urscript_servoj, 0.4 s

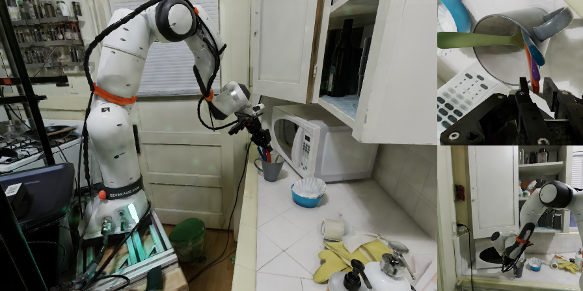R joints -5 21 14 -121 -65 136 60, 615 5 122, 30 -52 -80, 10 85 -51, 24. Camera -9 -688 500, 44 82 -36, 88 -48 -3
servoj([-0.0788, 0.3580, 0.2517, -2.1119, -1.1423, 2.3788, 1.0529])
rq_move(187)

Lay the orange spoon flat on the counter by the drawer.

servoj([-0.0788, 0.3563, 0.2517, -2.1143, -1.1423, 2.3788, 1.0529])
rq_move(255)
